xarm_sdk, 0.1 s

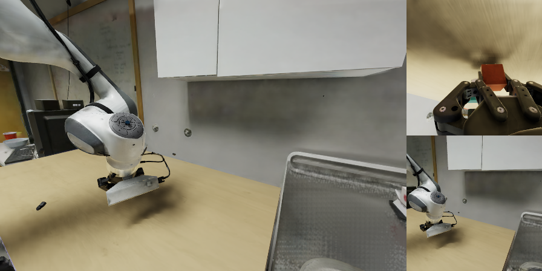R 491 -82 35, 24 58 -77, -92 38 0, 40. Camera 197 -596 365, 84 48 -24, 50 -87 2
arm.set_servo_cartesian([491.4, -81.9, 35.1, -179.8, 39.2, -112.2])
arm.set_gripper_position(382)

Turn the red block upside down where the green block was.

arm.set_servo_cartesian([497.9, -81.1, 23.1, -180.2, 40.0, -111.4])
arm.set_gripper_position(0)
